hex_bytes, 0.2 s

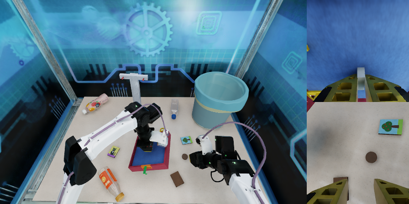R 184 670 292, -39 76 51, 91 23 35, 29. L -28 653 326, 18 98 -13, -15 -11 -98, 8. Camera 807, -1 72 69, 100 1 0

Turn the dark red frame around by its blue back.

81289A8937186C3918C867D87E590386364886AFFF
